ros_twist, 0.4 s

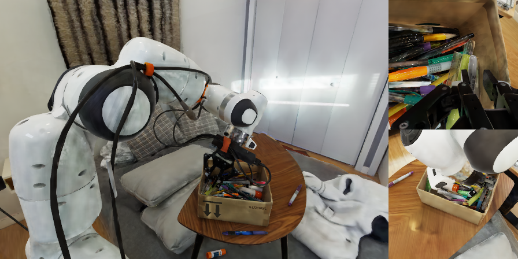R 430 -48 85, -47 25 -84, -21 90 38, 19. Camera -60 -333 586, 73 52 -45, 57 -82 -3

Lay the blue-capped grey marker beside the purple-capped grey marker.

twist: {linear: {x: -0.001, y: 0.000, z: -0.002}, angular: {x: -0.01, y: 0.00, z: 0.00}}
gripper: {position: 0.020}
